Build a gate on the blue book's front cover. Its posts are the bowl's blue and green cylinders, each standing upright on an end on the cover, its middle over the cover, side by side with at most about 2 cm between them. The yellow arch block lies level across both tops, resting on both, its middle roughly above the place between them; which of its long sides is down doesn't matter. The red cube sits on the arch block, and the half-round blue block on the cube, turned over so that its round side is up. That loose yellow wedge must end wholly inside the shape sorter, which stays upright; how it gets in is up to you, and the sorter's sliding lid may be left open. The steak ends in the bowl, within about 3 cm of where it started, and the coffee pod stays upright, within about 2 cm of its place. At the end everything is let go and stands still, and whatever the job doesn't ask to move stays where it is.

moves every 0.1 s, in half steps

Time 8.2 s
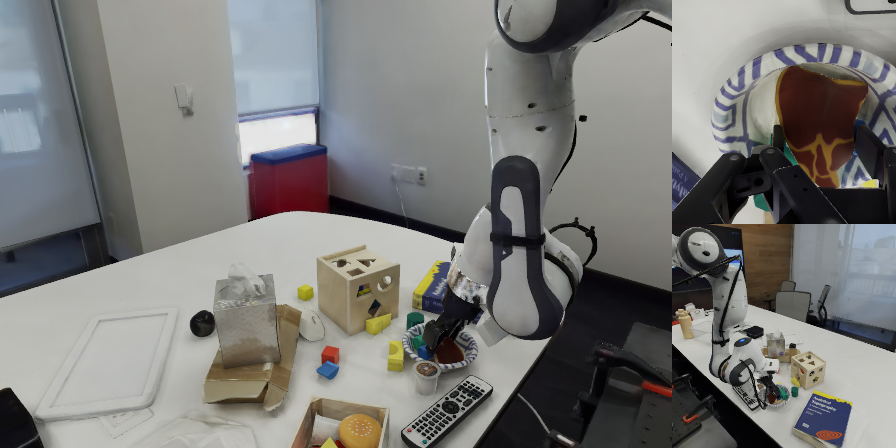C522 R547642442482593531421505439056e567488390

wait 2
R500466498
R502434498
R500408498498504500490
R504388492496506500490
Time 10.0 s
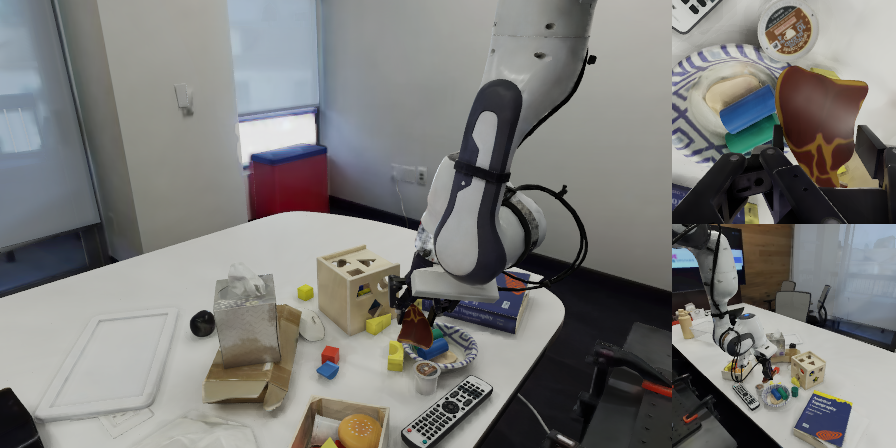C522 R532625436483596522401484494056e574470382

R464494478480558514490
R464494478480560514490
R464494478480560514490
R462494476478560514490
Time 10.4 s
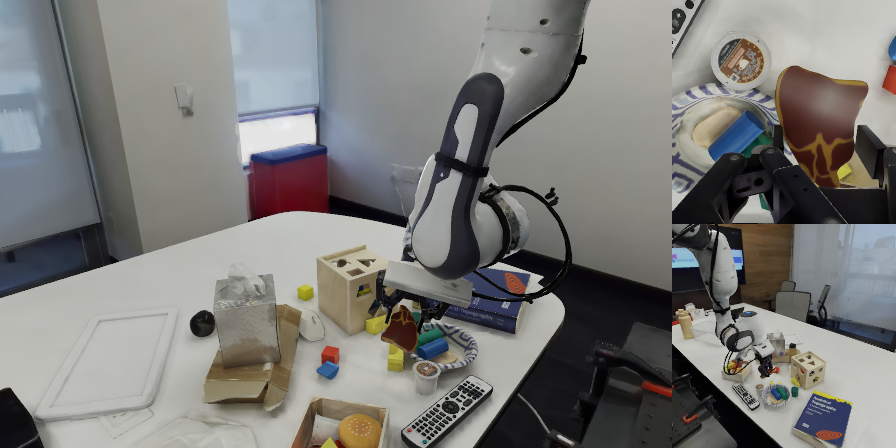C522 R527625434482597518404479520056e573469381

R462494476478560516490
R464496476478560516490
R464498478478560514490
R464500478478560514490
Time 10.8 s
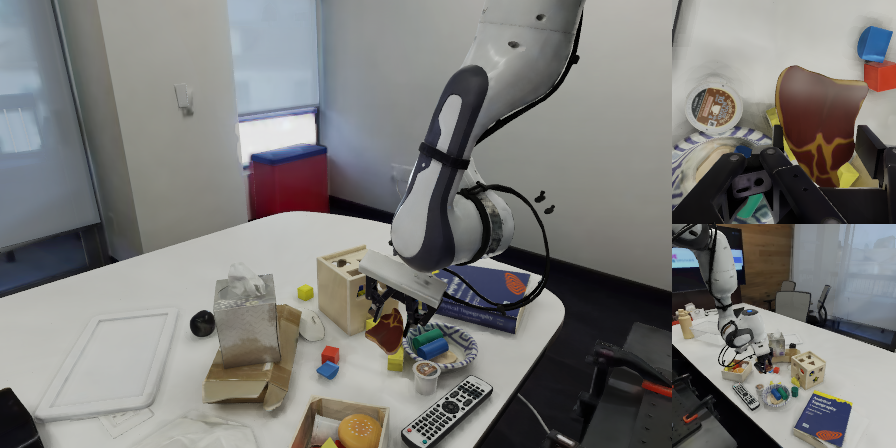C522 R520624431479597514416475549056e573469382

R462502476478560514490
R462506476478560514490
R466512478478560514490
R468518480478560514490
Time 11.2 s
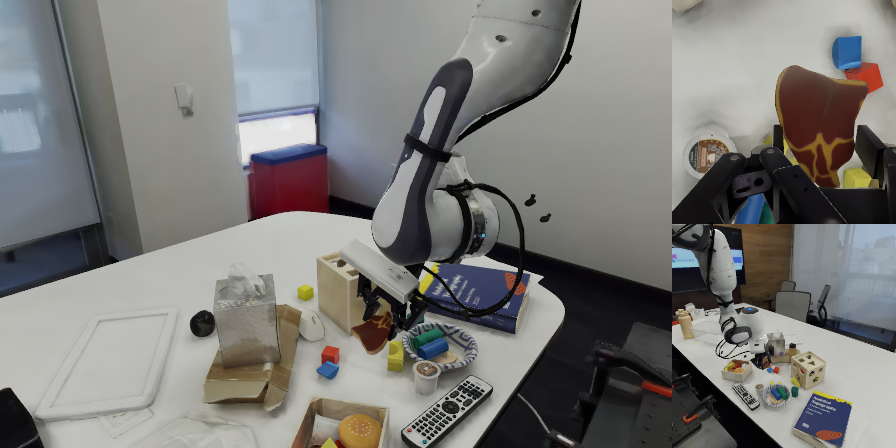C522 R514623428476596512433475570056e573470381

R470526482478560514490
R472532484478560514490
R474538486478560514490
R476540488478560514490
